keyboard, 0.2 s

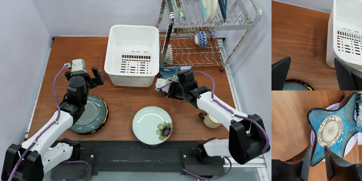R 204 872 473, -35 77 53, 26 -46 85, 27. L -214 767 504, -2 22 98, 98 -20 6, 88. Camera 971, 1 88 48, 100 -1 0

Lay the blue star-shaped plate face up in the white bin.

R> f9 w3 k1 q1 j2 x1
